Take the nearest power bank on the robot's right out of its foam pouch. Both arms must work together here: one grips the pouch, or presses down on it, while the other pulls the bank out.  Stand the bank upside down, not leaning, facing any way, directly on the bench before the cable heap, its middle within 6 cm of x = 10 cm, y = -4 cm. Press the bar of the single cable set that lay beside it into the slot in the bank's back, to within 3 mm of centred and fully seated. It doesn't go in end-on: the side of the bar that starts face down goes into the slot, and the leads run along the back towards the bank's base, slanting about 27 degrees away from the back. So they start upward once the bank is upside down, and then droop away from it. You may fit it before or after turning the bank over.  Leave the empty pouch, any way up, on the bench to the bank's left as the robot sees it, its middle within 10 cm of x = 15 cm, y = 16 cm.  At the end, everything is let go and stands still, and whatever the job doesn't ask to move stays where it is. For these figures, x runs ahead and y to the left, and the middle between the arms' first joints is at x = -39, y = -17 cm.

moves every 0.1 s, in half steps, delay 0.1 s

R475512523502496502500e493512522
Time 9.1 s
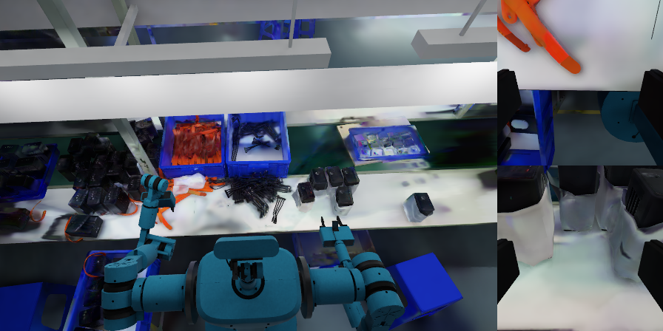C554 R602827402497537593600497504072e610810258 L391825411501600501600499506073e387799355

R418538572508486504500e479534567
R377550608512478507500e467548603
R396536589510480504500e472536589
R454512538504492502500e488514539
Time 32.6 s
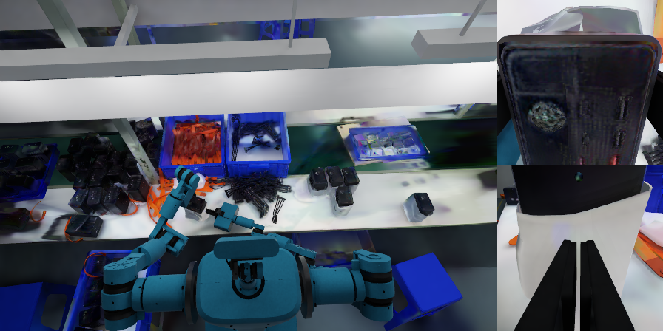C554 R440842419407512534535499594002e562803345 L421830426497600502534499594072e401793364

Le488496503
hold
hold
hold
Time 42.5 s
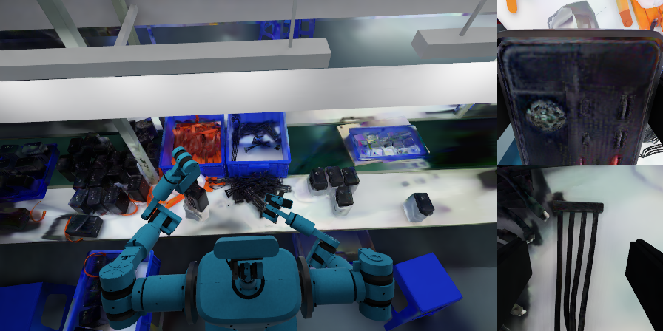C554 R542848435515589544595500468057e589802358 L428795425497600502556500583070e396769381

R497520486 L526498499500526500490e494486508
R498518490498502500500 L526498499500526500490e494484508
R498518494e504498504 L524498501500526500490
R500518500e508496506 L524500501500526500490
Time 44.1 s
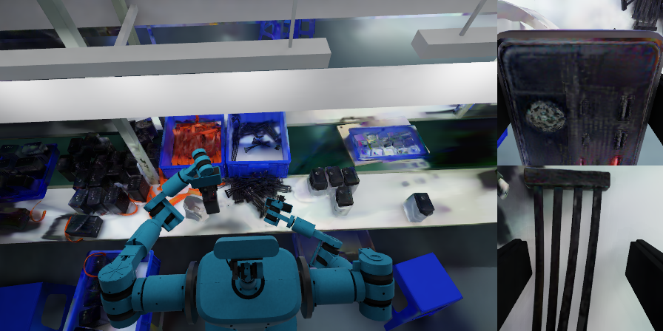C554 R544861436515589543594500467057e592803358 L451795425499600504598500518070e402761385

R514504497 L528500499500526500490
R514502497 L526506499500526502490
R514502495 L524512499500524500490
R510500496 L516510501500514500490
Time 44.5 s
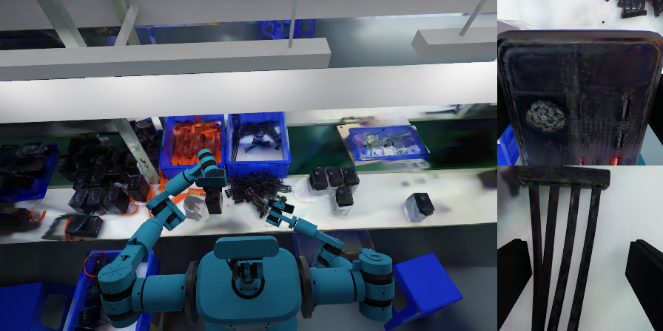C554 R546862435515589543594500467057e594803357 L456796425500600504600500499070e404759386

R508500498 L512514501500512500490
R508500498 L516520499500516500490
R510500496 L516524499500516500490
R506500496 L510514498500510500490
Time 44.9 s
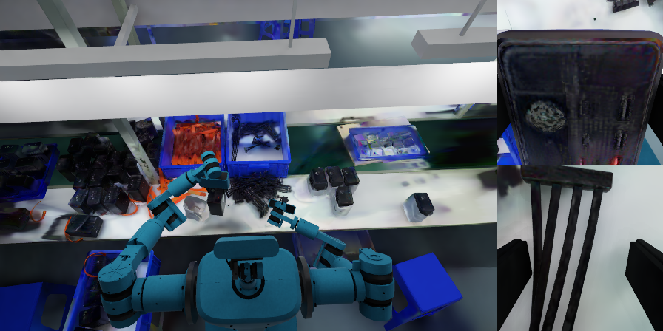C554 R548862434515589543594500467057e596804356 L460799424500600504599500487070e405760386

R504498498 L508516498500508500490
R504496498 L512522501500512500490e514516493
R506496498 L514526501500514500490e516518493
R504496498 L516524499500512500490
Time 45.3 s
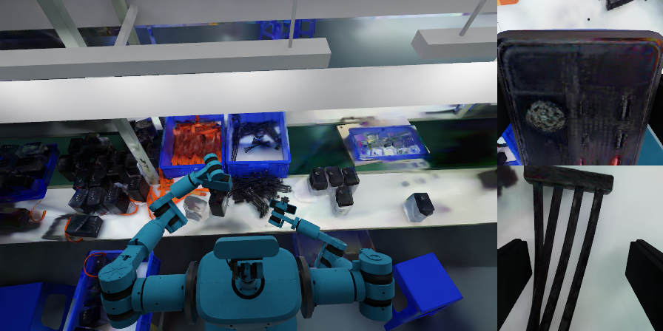C554 R549861434515589543594500467057e597804356 L462804425501600504598500479070e407762385

R502494500 L512524499500512500490
R502492500 L514524499498514500490
R502490502 L514524499500514500490
R500490502 L512524499500512500490e514518491
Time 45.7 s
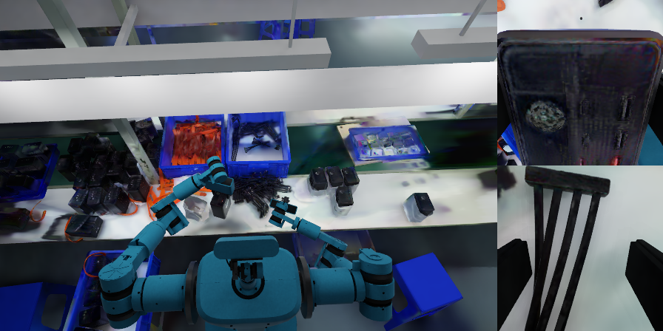C554 R550860433515589543594500467057e597804356 L465809424501600503595500469070e408764384

R500490504502502500500 L512524499500512502490e519520489
R500490506502504502500 L516524499500512500490
R500490506 L514526499500514500490
R502488506502502502500 L512524499500512500490
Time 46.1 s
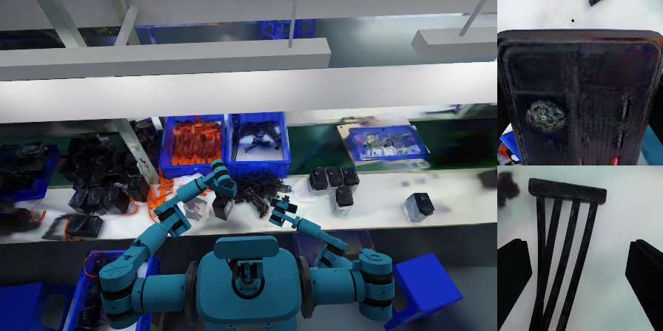C554 R550858434516589543594500466057e597804357 L468814424501600503592501460070e411767382

R502488508502504504505 L514524499500512500490
R500490510502506504505 L514524499498514500490
R499490512504506504500 L512524499498514500490e519518489
R499490512504504504500 L512524499500512500490e519522487
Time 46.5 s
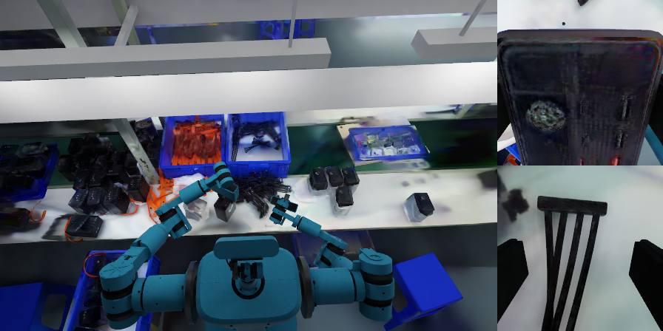C554 R550856436514589544593503463061e597803357 L471819424501600503587500451070e412768382

R502494508 L510516496
R502494506500502502500 L506512498500506500490
R500494508502504502500 L508516500500508500490
R500492508502504502500 L508518500500506500490
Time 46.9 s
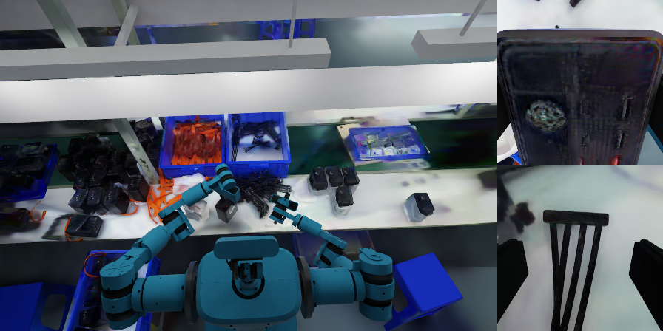C554 R550854438514588545592506461061e597803358 L472822424502600503584500446070e414771380

R502494506502504502500 L506516500500506500490
R500494508 L506514498500506500490e512514491
R500496506500502502500 L506512498500506500490e515516489
R500496506500502504500 L508512498
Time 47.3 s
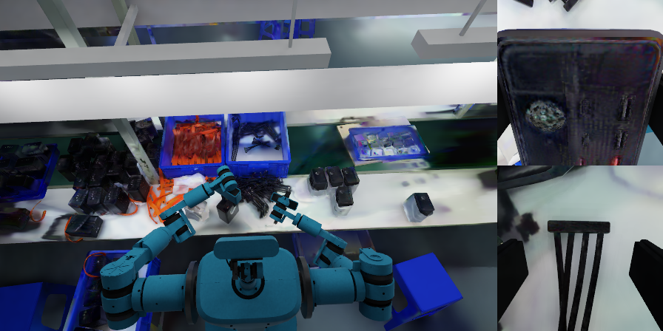C554 R550853439514588546591508459061e597803358 L474825424502600503582500442070e416773379

R500496504 L504508500
R502498504502502500505 L502506500500502500490
R502500504502502500505 L500508500
R500498504500502502500 L500510498
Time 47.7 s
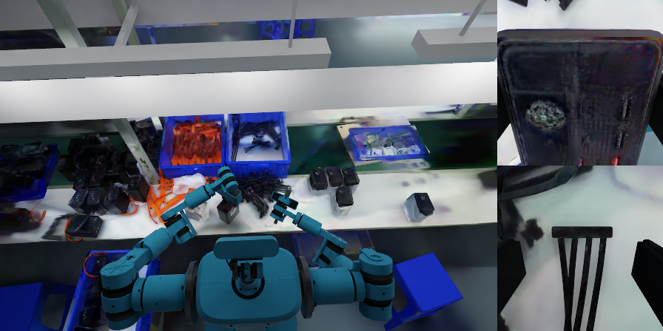C554 R550852440513588546590509457065e597802359 L474827424502600503581500441070e417774378

R500498506 L500508500
R502498506502502502500 L500508500
R502500504 L502508500e508510492
L502504500e510508492
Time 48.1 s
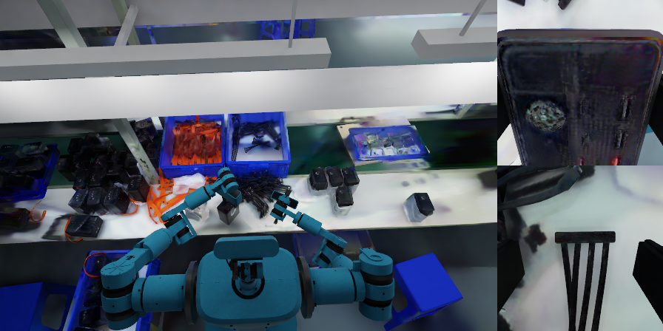C554 R550852441512587547589511456066e597802359 L474829424502600503581500441070e417775378

R500502502 L502504498
L500504500
R502504502 L500504500
R500504502 L500504500
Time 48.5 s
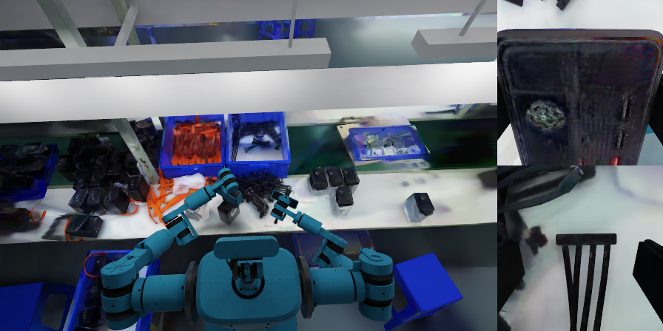C554 R550852442512587547589511456066e597802359 L475830424502600503581500441070e418776377

R500504502 L500506500
R502504502 L500506500
R502504502 L500506500
L500504500
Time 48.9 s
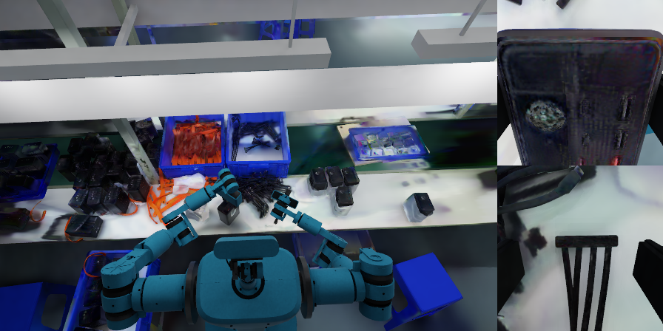C554 R550853442512587547589511456066e597802359 L474831424502600503581500441070e418776377

R502502502 L500504500
R502504502 L500506500
R500504502 L500506498
hold
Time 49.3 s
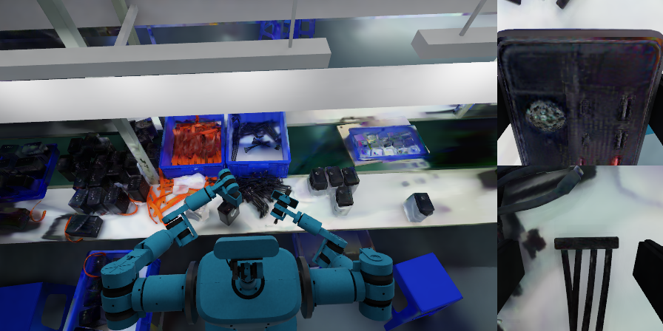C554 R550853443512587547589511456066e597802359 L474832424502600503581500441070e417777376

hold
hold
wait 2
L500500502500502500514
hold
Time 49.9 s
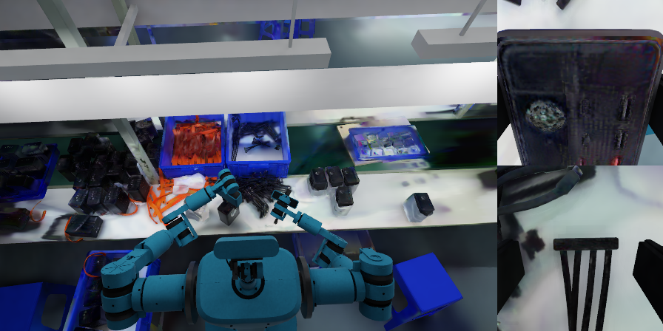C554 R550854443512587547589511456066e597802359 L475832424502600503580500440070e417777376

hold
hold
hold
hold
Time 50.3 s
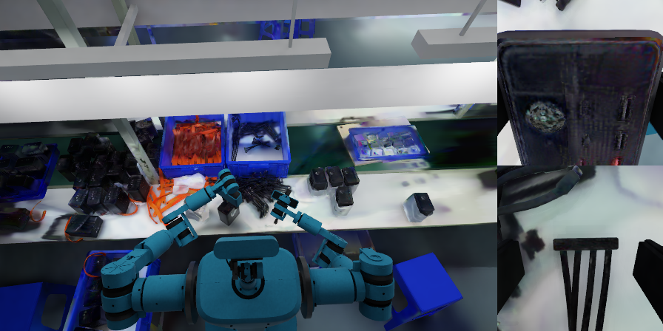C554 R550854443512587547589511456066e597802359 L475832424502600503580500440073e416778376

R502502502 L496504494512500491500
L492506490523500481500
R502502502 L487512485525500481500
R502502500 L487510485527500481500e449580436
R504502500 L489512483527500479500e458584422
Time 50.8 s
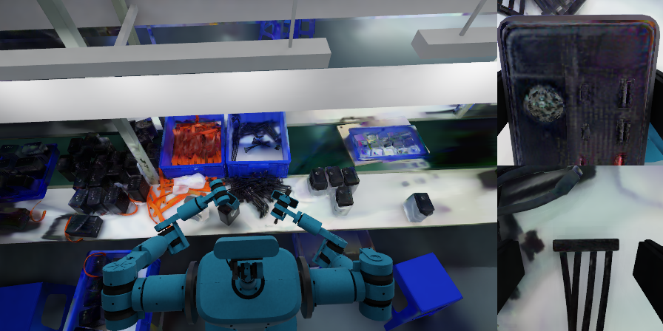C554 R551854443512587547589511456066e597802359 L474831423514597520580501440073e406788369

R504502502 L491512482525500479500
R504502502500498500500 L489512483525500479500
L489512485525500479500e462570404
R502502502 L489514485525500479500e475570393
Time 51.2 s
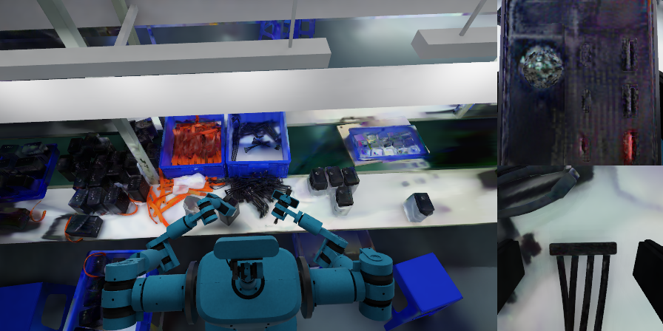C554 R551854444512587547589511456066e598802359 L472833421529587540580501440073e396803353

R502502502 L491516484525498479500
R502502500 L489516483525500481500
R502502500 L491516486527500481500
R502502502500498500500 L491518488527500479500e475536387
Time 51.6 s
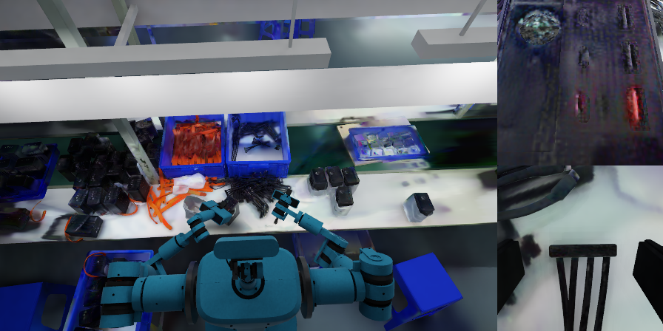C554 R552855444512587547589512456066e598802359 L471834419542571556580500440073e389815331

R502502502 L491520488525500481500e481530387
R504502502 L491520488523498481500
R502504500 L492520490523500481500
L492516492513500489500
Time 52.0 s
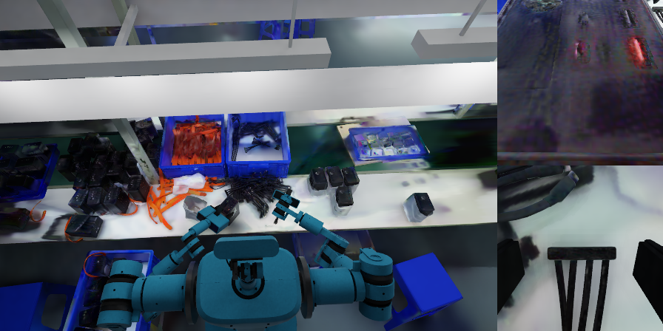C554 R552855444511587547590512457066e599802359 L470836418552550569580500440073e384820310

R500502500 L494516494510500492500
R502502502 L498510498519500487500
L494518494517500487500
R502504502 L494516496513498489500
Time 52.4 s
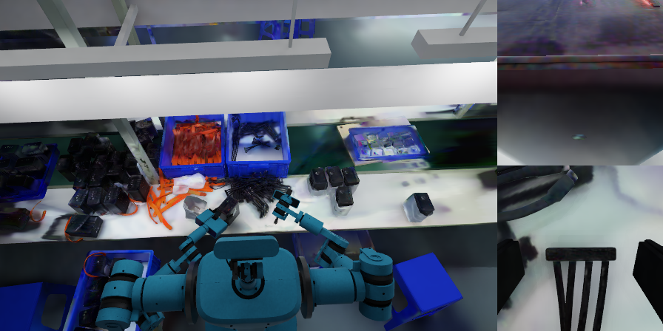C554 R552856444511587547590512457066e599802359 L469839416557537574579500439073e383821299

R500506504 L496512498512498491500
R500508504 L498510496510500492500
R502506504 L498510496510500492500
R502506502 L498508498510500492500
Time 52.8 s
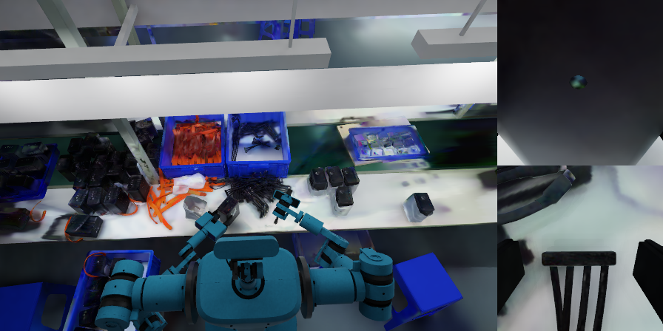C554 R553857445511587547589512457066e599802359 L469840416559525577579500439073e386822292

R502506502 L498510498508500492500
R502504502 L498506500508500494500
R502504504 L498508500506500496500
R500504504 L498506500506500494500
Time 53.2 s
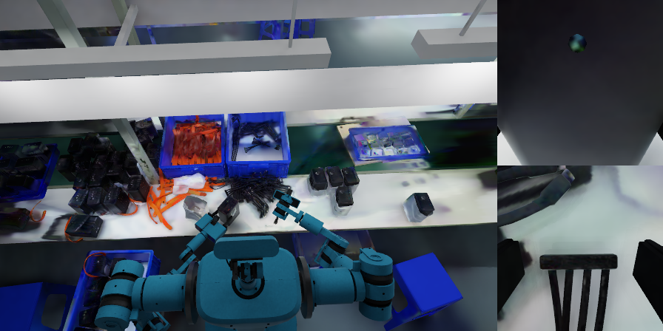C554 R553858446511587547589512457066e599802359 L468841416560517578579500439073e388822289

R500504502 L498504498506498494500
R500504502 L498506498506498494500
R502504502 L500506500506500494500
L498504500
